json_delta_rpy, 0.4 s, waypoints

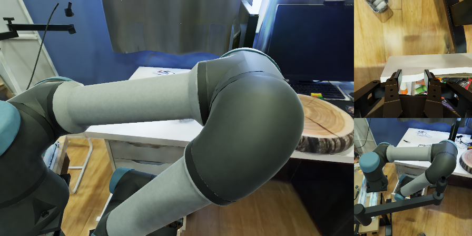R 285 29 -225, -8 12 -99, -91 39 13, 40. Camera 237 -313 490, 23 79 -57, 96 -27 1

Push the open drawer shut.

{"arm": {"position": {"x": -2.0, "y": -16.0, "z": -14.3}, "rotation": {"roll": 0.6, "pitch": 0.5, "yaw": 0.0}}}
